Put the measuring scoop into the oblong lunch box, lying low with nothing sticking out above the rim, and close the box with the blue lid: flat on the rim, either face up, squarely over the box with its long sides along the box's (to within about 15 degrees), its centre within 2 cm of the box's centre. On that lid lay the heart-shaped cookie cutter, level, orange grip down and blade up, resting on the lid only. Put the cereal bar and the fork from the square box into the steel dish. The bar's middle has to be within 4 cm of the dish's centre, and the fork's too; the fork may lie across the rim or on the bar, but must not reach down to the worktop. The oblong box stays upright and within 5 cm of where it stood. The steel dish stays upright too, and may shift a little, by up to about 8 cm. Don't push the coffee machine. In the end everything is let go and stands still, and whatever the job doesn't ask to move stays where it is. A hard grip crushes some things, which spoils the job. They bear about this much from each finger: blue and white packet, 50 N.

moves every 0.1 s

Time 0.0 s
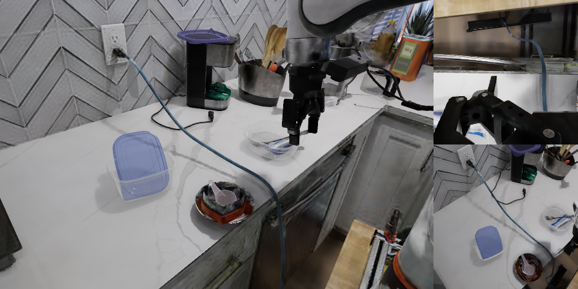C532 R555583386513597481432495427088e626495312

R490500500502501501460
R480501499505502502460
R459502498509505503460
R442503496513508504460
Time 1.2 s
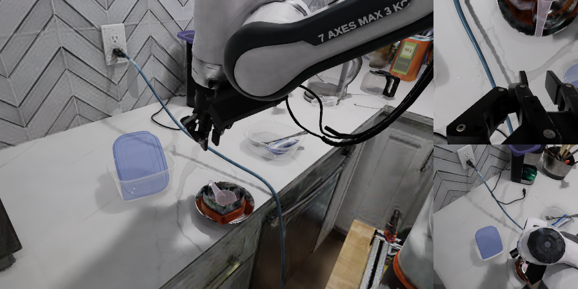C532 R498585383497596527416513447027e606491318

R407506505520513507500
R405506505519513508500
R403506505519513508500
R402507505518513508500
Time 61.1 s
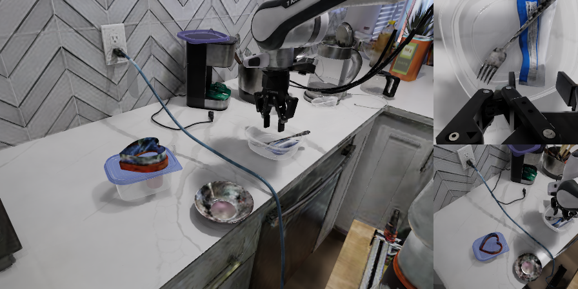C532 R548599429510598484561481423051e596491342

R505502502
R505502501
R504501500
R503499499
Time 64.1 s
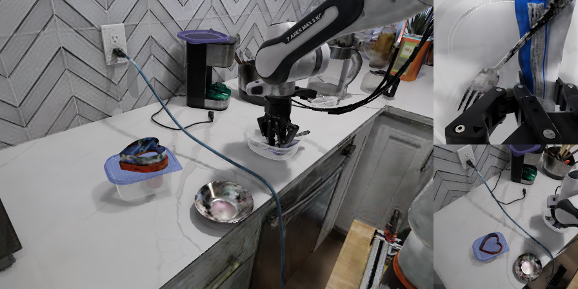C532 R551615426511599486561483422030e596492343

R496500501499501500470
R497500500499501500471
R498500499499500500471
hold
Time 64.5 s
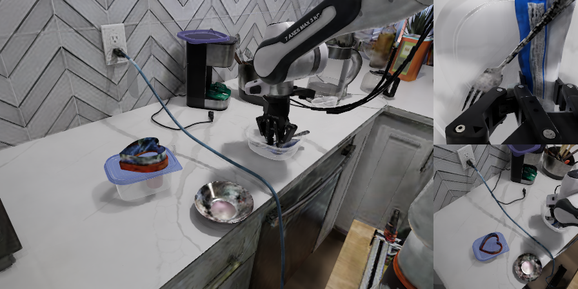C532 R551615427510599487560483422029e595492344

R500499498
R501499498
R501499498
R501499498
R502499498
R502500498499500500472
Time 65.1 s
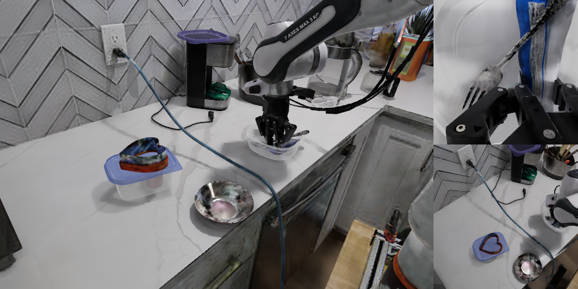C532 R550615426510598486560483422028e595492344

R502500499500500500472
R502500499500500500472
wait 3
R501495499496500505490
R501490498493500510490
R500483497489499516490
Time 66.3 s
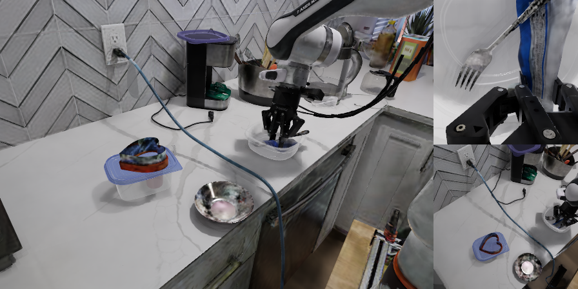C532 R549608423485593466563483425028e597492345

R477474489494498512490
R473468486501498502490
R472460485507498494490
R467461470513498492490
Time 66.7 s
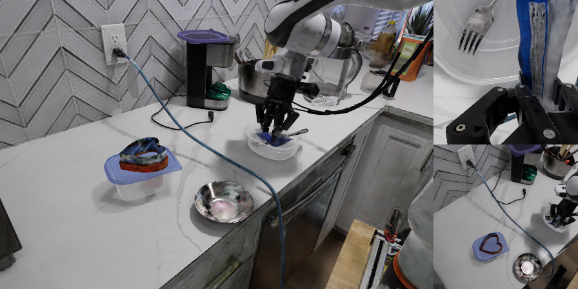C532 R542602420481591463565484426028e598492344

R466465456518497492490
R466478440522497494490
R467490431525496497490
R469498426527496499490
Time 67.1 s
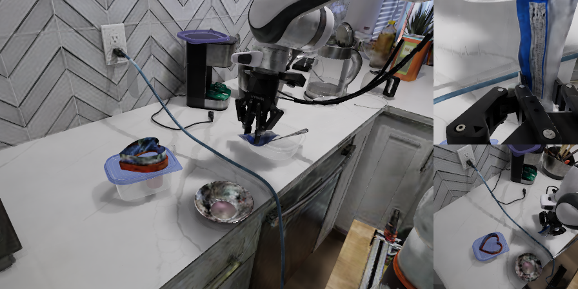C532 R526594401488597478569492428028e604490327

R471501426527496500490
R472502428528496501490
R471501431528496502490
R473506440524498502490
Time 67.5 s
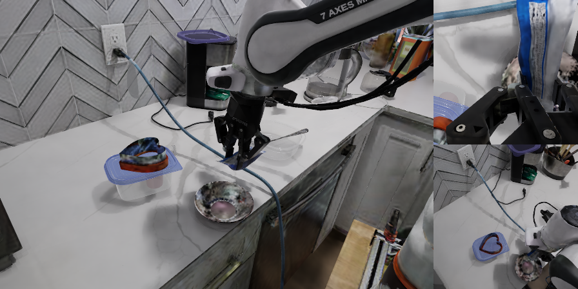C532 R513595376490599498574506433028e613492312

R474511448519499503490
R479514466513500503490
R483515479509501502490
R489509494506501502490
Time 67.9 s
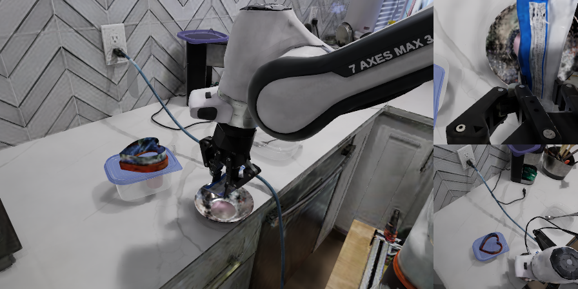C532 R507599361489599508575513435028e615494306

R492505502505501502490
R494502506505501502490
R495501506504501502490
R495500506505501502490
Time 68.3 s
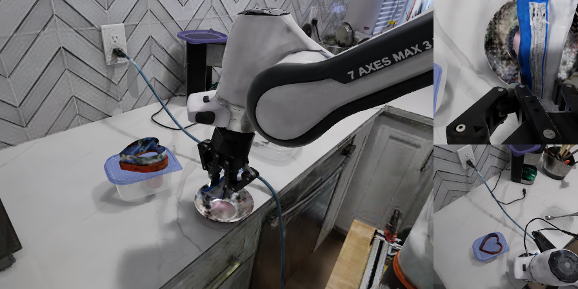C532 R506600361489599508574514434028e615494306

R495500506505501502490
R497500505504501501490
R499500503
R500500503
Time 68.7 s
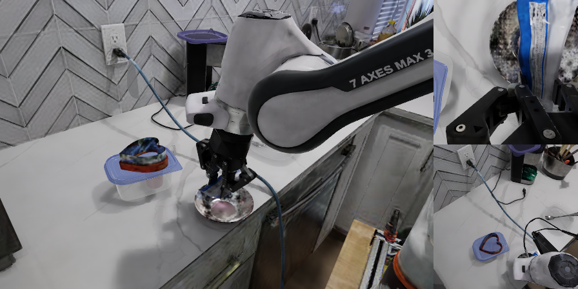C532 R505600362488599511574517435028e615494306

R500500503
R500500503
R501500502
R501500502
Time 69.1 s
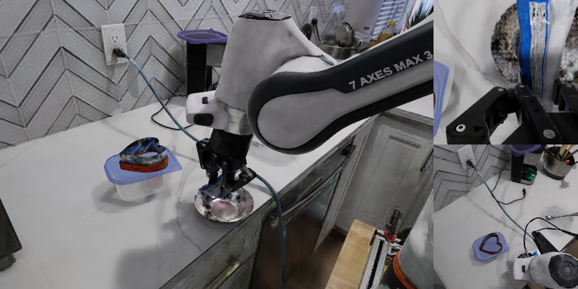C532 R505600362488598512573517434028e615494306

R500499501
hold
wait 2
R500507500501498502490
R500515501503497504490
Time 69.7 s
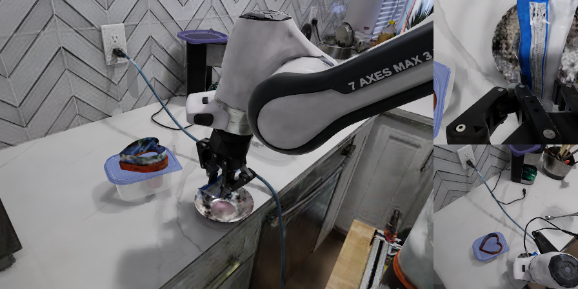C532 R505601363487598513573519434028e614494306

R500523500504496504490
R501527499503495503490
R501525498502496502490
R501521498500497501490
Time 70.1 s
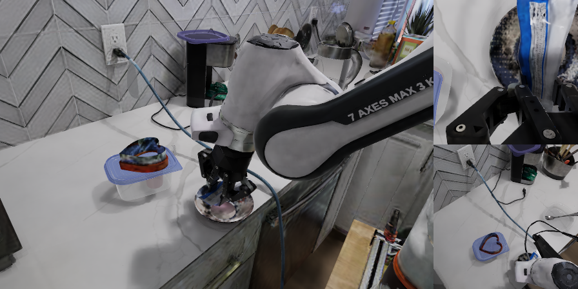C532 R506607363483597516574523436028e613493307

R500515498
R499511498
R499508497
R499507497
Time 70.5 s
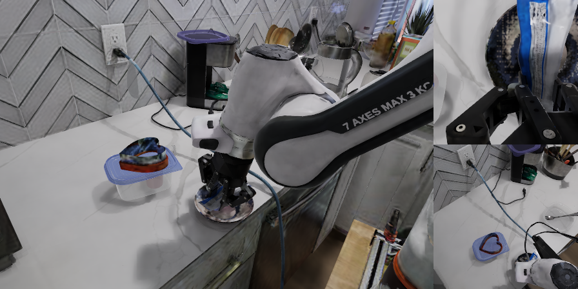C532 R506610363483597516574523437028e611493308

R499505497
R499504498
R500503498
R500502498
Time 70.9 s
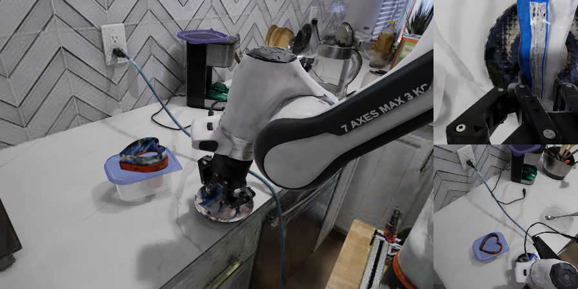C532 R505611363483597516574523437028e611493309

R500502498500498500514
R500502498500498500514
R500502498500498500514
R500501498500498500506
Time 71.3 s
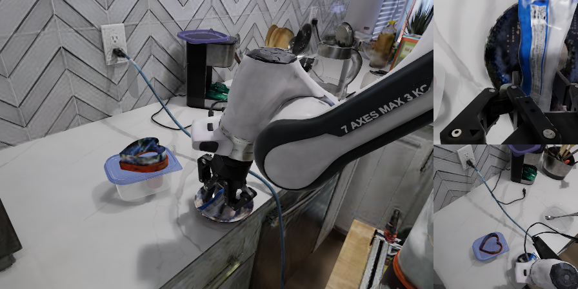C532 R505611363483597516574523437042e611493309

R500501498
hold
hold
hold
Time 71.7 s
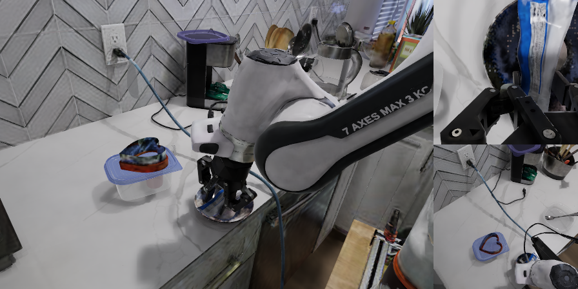C532 R505612363483597516575523438041e611493309

R500489500
R500479501
R501461503
R505445504
R517446519499507496487
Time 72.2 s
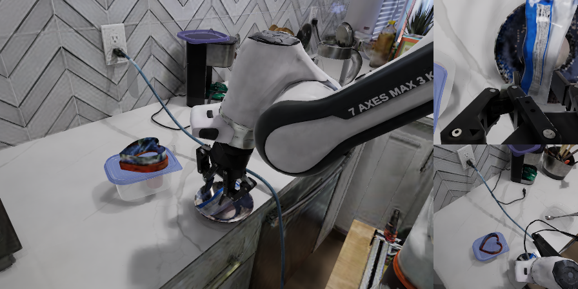C532 R505603364482597516575524438039e614493307

R528454533499513493487
R541471551499519489491
R549484565499525486500
R552492571498528485500
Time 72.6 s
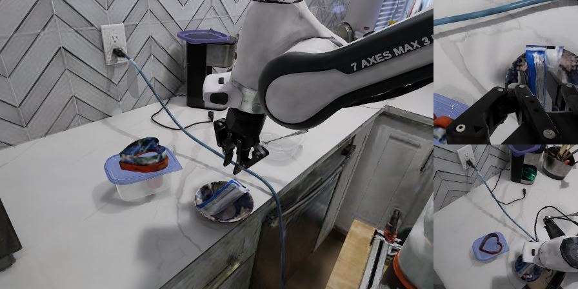C532 R516595379493598518566518427028e616494305

R551495573497529485500
R549496573497529485500
R547497573496529485500
R546497573496529485500
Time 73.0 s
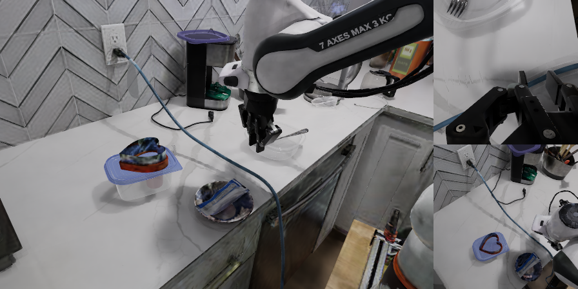C532 R532595401511598517547510412028e607492310

R545497573496530485500
R545497574496530485500
R545497574496530485500
R540501568497525487500
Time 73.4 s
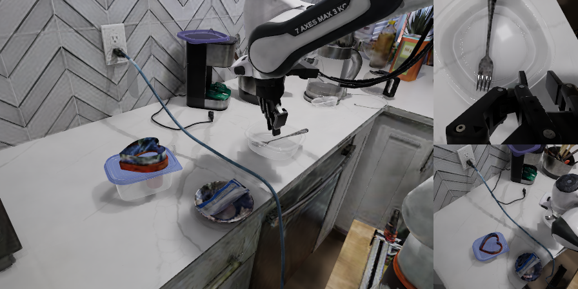C532 R547595423528596510523503403028e598490325

R536506563497520490500
R527509548497514493500
R521509536498510495500
R513504520499507497500
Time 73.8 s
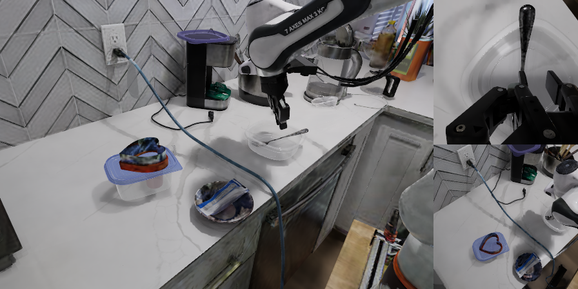C532 R556599437533594505513500401028e594491339

R507498510499505497500
R504494504500504498500
R504492502500504498500
R504493501500504498500
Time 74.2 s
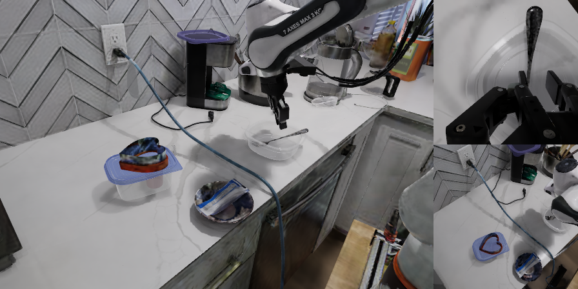C532 R556600439534594504512500401028e594492342

R505493500500504498500
R505495500500504498500
R504497500500503498500
R502498500
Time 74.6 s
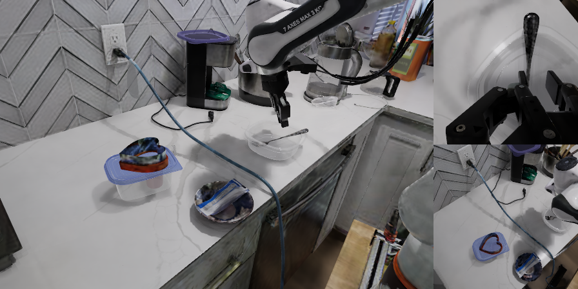C532 R557598439535593503509500400028e594492342

hold
hold
hold
hold
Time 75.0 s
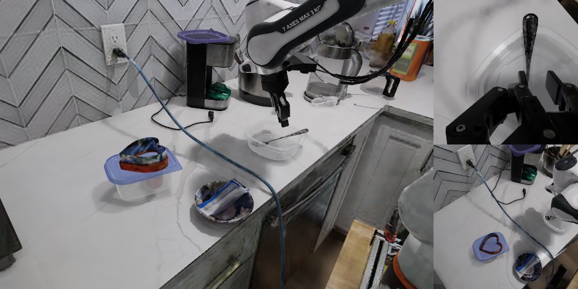C532 R557598439536593503508500400028e594492342

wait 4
R504510500
R508520501
R511529501
R512536502
R510533502
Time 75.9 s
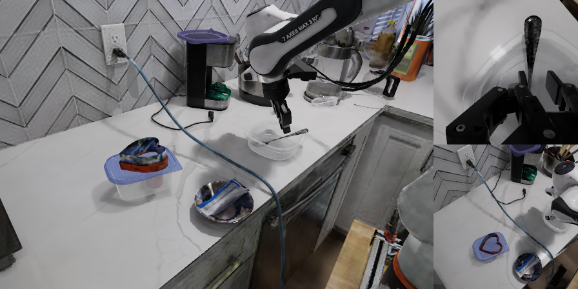C532 R560605439538593501508498400028e593492345

R508528502
R506520502502500503500
R505515502502500503500
R504510501502499503500
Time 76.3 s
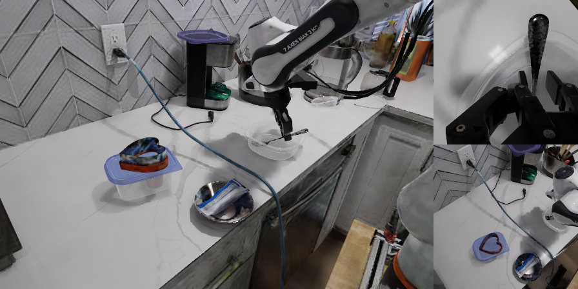C532 R562610439537593501507498400028e593493347

R503509501502499502500
R502507501502499502500
R501506501502499502500
R501505501502499502500
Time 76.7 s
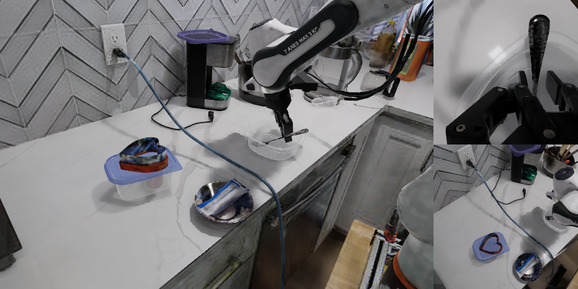C532 R562611439537593500508497400028e593493348

R501504501502499502500
R501504501502499502472
R501503500502500502472
R501502499502500501475
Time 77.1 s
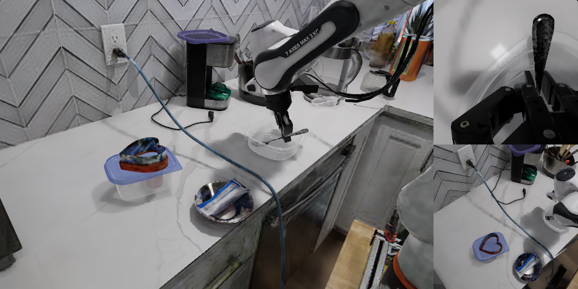C532 R563613440536593502508499400012e593493348

R500499499501500501484
R499498498501500500492
R499498498501500500493
R499498498500500500493
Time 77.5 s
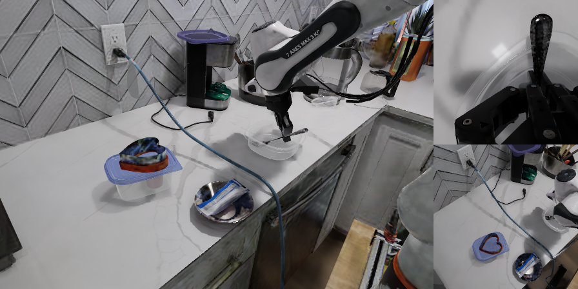C532 R563613440536593502508500400008e593493347

R500498498
R500498499
hold
hold
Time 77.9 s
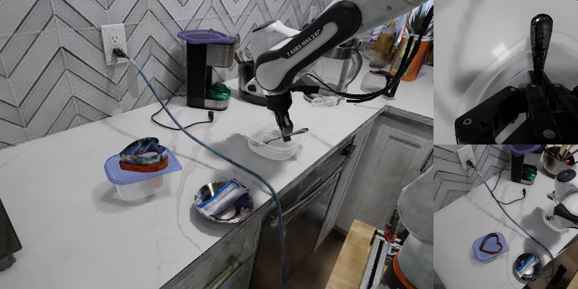C532 R563612440535593503508500400008e593493346

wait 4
R504491500
R508481500
R510468500499500507493
R511459499498499514493
R510451495496498525493
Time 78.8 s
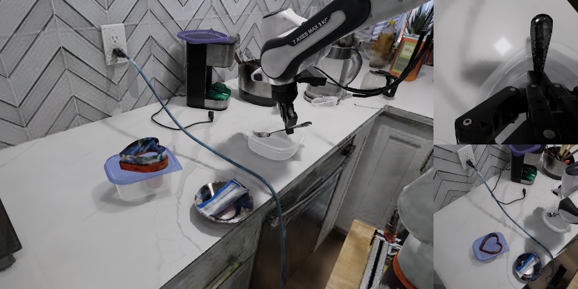C532 R564605441527596502506501400008e596491341

R509448492496498533493
R496460472498503527493
R483473455500509518493
R467490435501513510493
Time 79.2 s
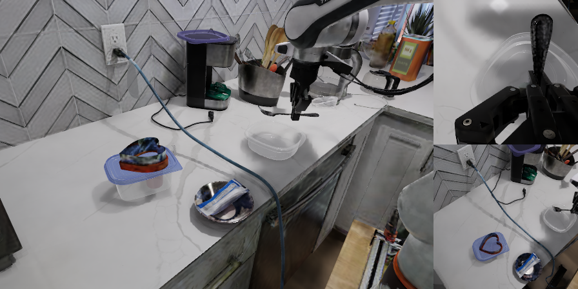C532 R564593437502600500501500400008e602490329

R457500423500516505493
R454504419501518503493
R455504420502520503493
R457504422502521503493
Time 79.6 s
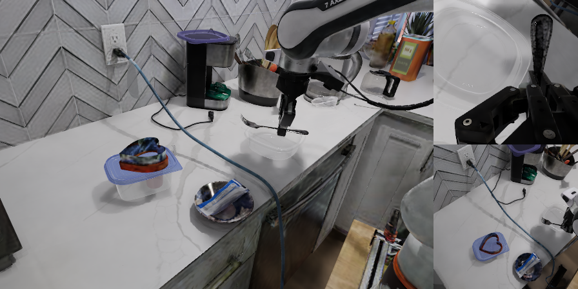C532 R547593411498600499481499402008e606492311

R459503425503521503493
R459503427503521503493
R458503428503522503493
R457503429503522503493
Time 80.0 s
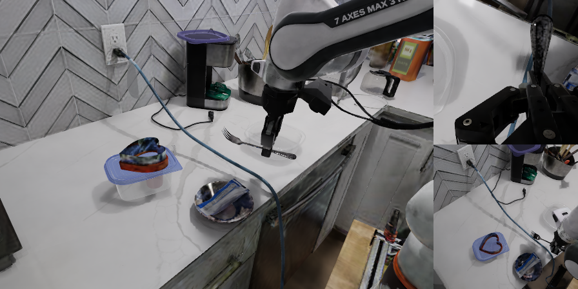C532 R534595387495600500461499408008e612496298

R456504430504522503493
R460506436503518503493
R463508442503515503493
R472510457502510502493
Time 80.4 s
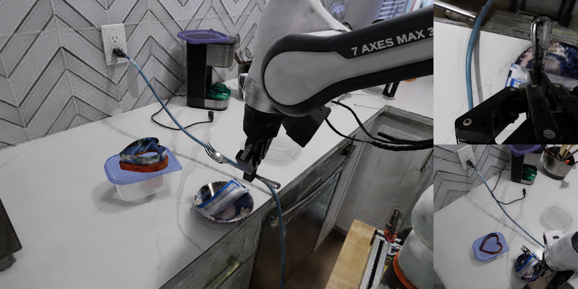C532 R522597367494600504445500417008e616500291

R478512469502506501493
R485509483501503501493
R490506492
R492503497
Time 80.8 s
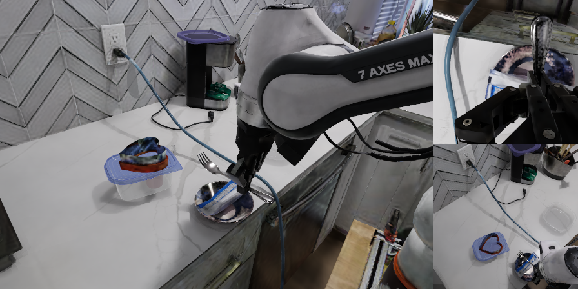C532 R519599361494600505442501419008e617501289

R492502498
R492501498
R492501498
R493502498
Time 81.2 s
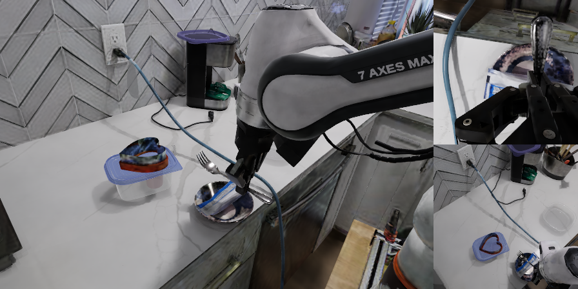C532 R518599361493600505442500419008e617501289

R495501498
R496501500
R497500501
R498499501
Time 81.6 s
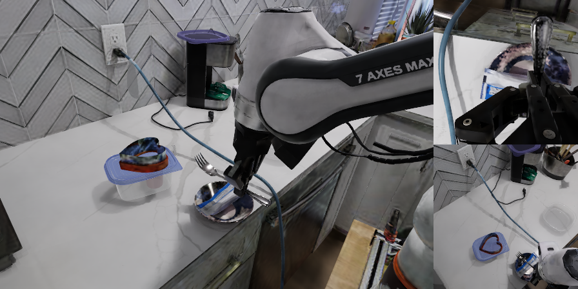C532 R517600361493600505442500419008e616501290

R498499501
R499498501
hold
hold
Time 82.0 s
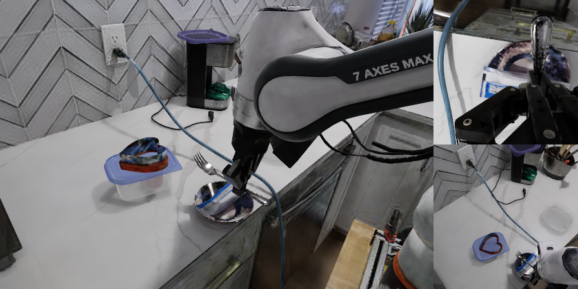C532 R517599361493600505442500419008e616501290

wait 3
R502509500
R502517500
R502525500
R502529502
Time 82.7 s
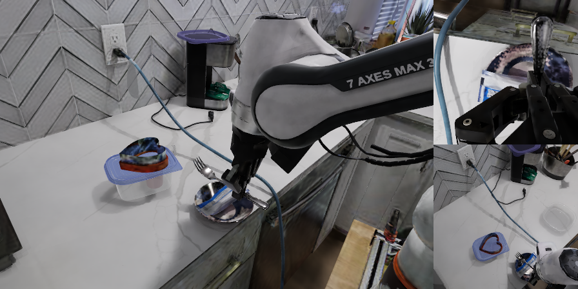C532 R517603360494600505442500419008e614500291

R502527502
R502523502
R501517502
R501513502
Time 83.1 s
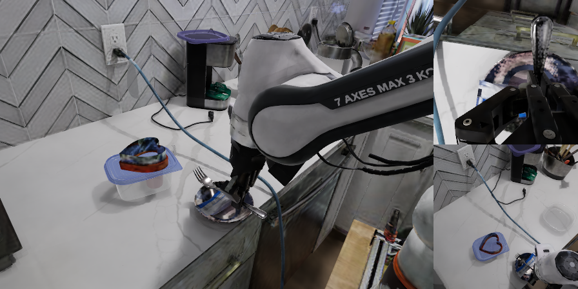C532 R517609361494600504442500419008e612498294

R501510502
R502508502
R502506502
R502505502
